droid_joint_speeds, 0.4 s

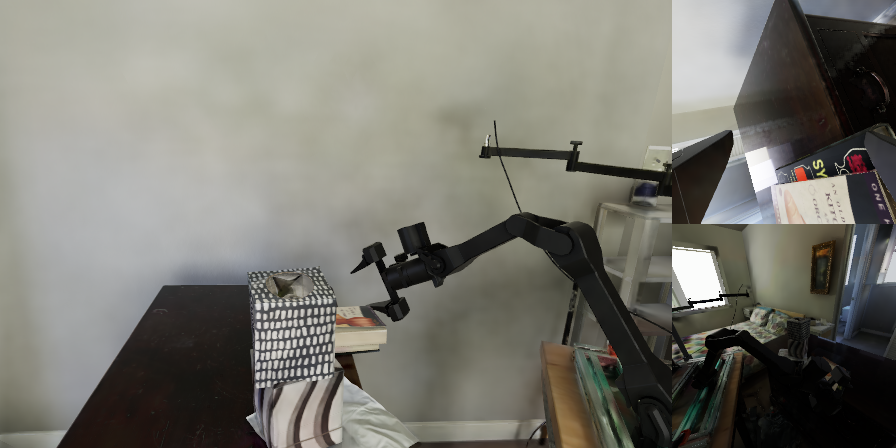R joints -28 129 89 7 -16 81, 564 -239 83, 85 -13 -51, -50 9 -86, 86. Camera 294 674 506, 34 -90 -26, -93 -37 5

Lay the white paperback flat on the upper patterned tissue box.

[0.06, -0.10, -0.19, 0.10, 0.05, 0.03, 0.00]
